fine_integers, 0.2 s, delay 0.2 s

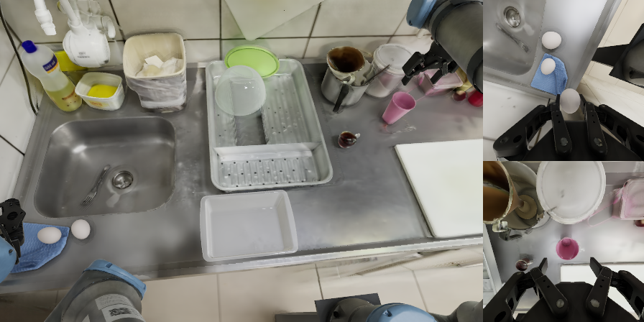R 619 -622 297, 0 0 -100, 0 -100 0, 87. L 219 452 244, -6 16 -99, -94 -35 0, 42. Camera 72 0 871, 48 -10 -87, -10 -99 6
61852,-62208,29735,31405,11,22,8747,21888,45180,24415,-24942,17245,2127,4163

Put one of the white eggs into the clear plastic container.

61865,-62196,29749,31406,12,16,8749,24611,38989,24804,-25296,16790,2150,3996
